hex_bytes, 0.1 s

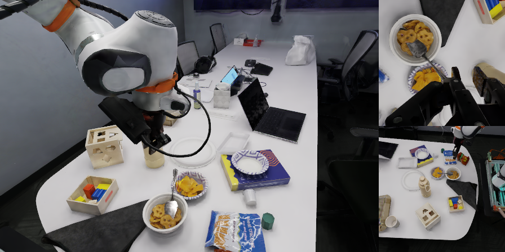R -128 356 466, -20 96 20, -68 -28 68, 24. Camera 677, -2 53 85, 100 4 0

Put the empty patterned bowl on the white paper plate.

6CF73C87C7927868BCBA6
